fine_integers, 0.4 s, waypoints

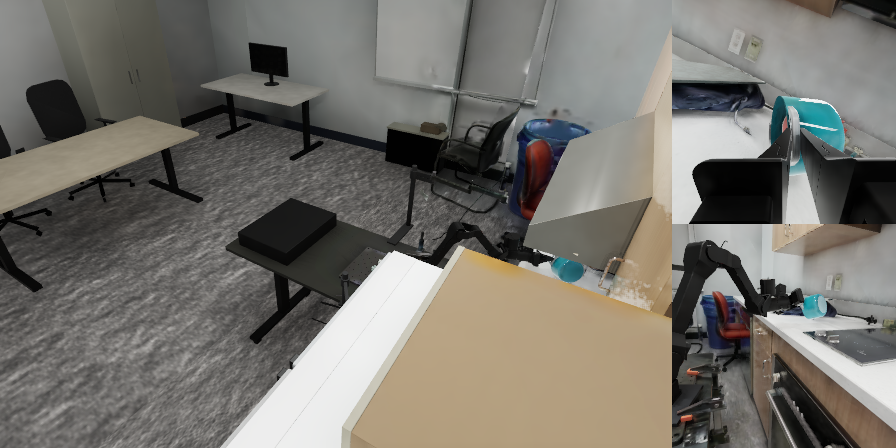R 393 422 300, 84 54 7, 46 -78 43, 6. Camera 915 -1301 1473, -64 54 -55, 64 77 0
39340,42200,29971,-18205,-10136,-22330,568

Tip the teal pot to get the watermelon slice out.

37961,43520,29435,-17390,-12482,-23862,0
